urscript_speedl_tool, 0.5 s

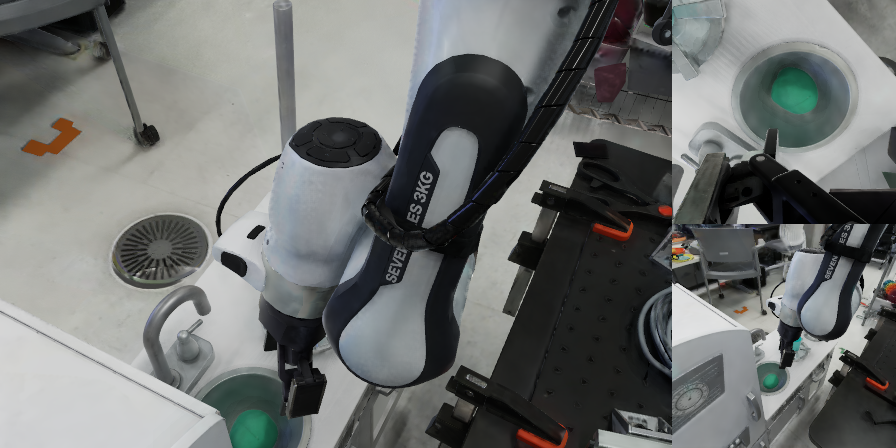R -62 682 357, -18 98 -8, 28 -2 -96, 80. Camera 820, 0 76 65, 100 0 0

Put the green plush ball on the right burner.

speedl(in_tool([-0.001, -0.014, 0.113, 0.00, 0.00, 0.00]), a=5)
rq_move(20)
